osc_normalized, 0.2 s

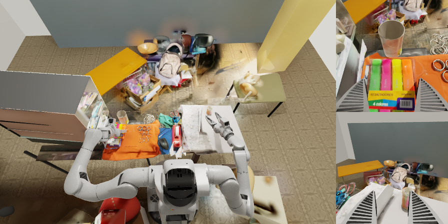R 492 -288 245, 88 29 -37, 31 -95 0, 71. L 446 424 137, 48 -1 -87, -8 -100 -3, 109. Camera -189 46 1441, 52 -1 -86, -3 -100 -1

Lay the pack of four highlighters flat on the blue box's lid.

[0.000, 0.000, 0.000, 0.000, 0.000, 0.000, -0.21, 0.003, -0.002, 0.001, 0.000, 0.000, 0.000, -1.00]
